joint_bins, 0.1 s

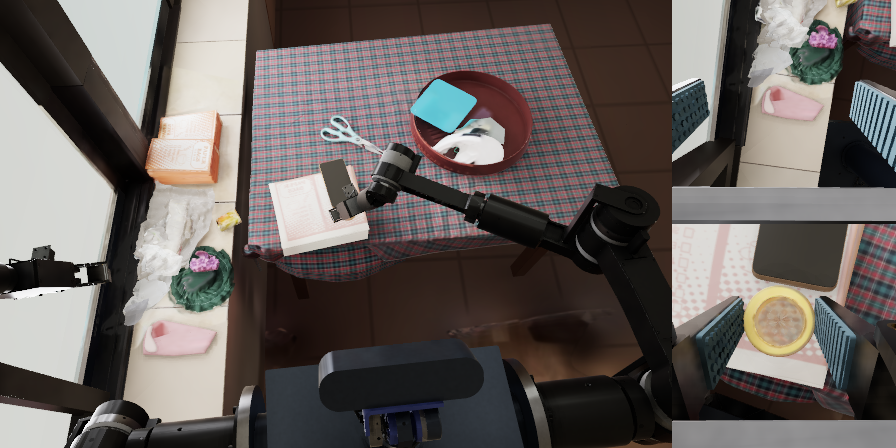R joints -8 91 -55 67 66 40, 554 -5 106, 39 15 -91, 35 -94 0, 45. L joints 130 8 114 -100 -120 157, 305 498 410, 32 -1 -95, 8 -100 3, 84. Camera -24 59 1212, 44 -2 -90, -10 -99 -2

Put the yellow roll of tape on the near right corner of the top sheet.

126 128 129 127 127 128 123 128 128 128 128 128 128 255
